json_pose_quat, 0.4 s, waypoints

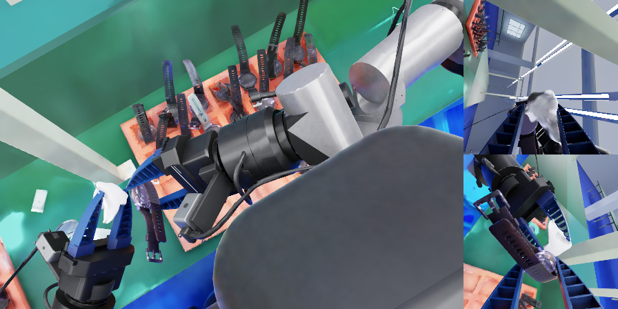R 260 99 320, 22 84 -50, 73 19 66, 43. L 272 143 326, 62 -72 31, 13 48 87, 43. Camera 129 26 897, 19 -12 -97, -52 -86 0
{"right": {"position": [0.260, 0.099, 0.320], "rotation": [0.113, -0.405, -0.764, -0.488], "gripper": 0.043}, "left": {"position": [0.272, 0.143, 0.326], "rotation": [0.801, 0.494, 0.317, 0.117], "gripper": 0.043}}

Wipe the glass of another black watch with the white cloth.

{"right": {"position": [0.262, 0.104, 0.315], "rotation": [0.113, -0.407, -0.764, -0.487], "gripper": 0.000}, "left": {"rotation": [0.801, 0.494, 0.316, 0.117], "gripper": 0.000}}
